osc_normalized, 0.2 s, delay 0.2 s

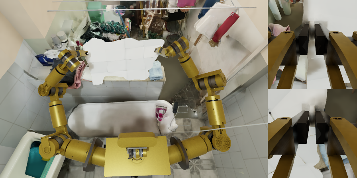R 690 -196 589, 67 1 -74, -33 -89 -31, 9. L 688 376 589, 67 0 -74, 14 -98 13, 9. Camera -116 15 1458, 48 -1 -87, -3 -100 0

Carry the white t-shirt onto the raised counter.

[0.034, 0.006, -0.062, 0.000, 0.000, 0.000, 1.00, 0.041, 0.000, -0.059, -0.005, 0.001, -0.008, 1.00]
